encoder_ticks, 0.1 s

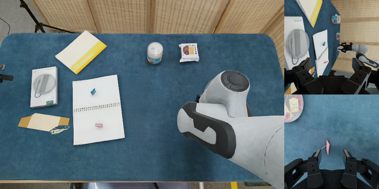R joints 10 11 -6 -145 3 154 33, 455 -224 61, -2 0 -100, -97 -22 2, 44. L joints 39 65 16 -55 -64 58 2, 551 536 158, 7 -96 -26, 2 -26 97, 85. Camera 234 -14 824, 37 3 -93, 7 -100 -1
2162,2171,1975,398,2084,3804,2424,44,2492,2790,2231,1426,1318,2709,2076,85

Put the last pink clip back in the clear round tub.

2162,2221,1981,416,2098,3848,2434,44,2492,2790,2231,1426,1318,2709,2076,85
